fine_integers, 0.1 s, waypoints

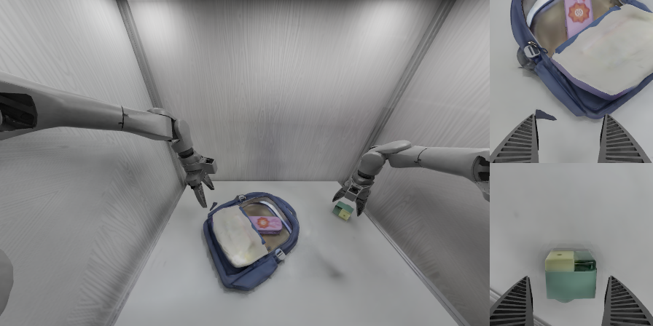R 533 -525 63, 8 -10 -99, 78 63 0, 111. L 506 199 179, 1 -19 -98, -99 12 -3, 98. Base. Camera 46 26 675, 83 0 -55, -1 -100 0
53259,-52543,6291,13078,27263,-895,11079,50596,19919,17935,19946,-22641,2253,9777,0,0,0

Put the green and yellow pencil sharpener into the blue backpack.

53460,-52345,5691,12972,27299,-923,11294,50588,19883,17951,19849,-22658,2298,9785,0,0,0
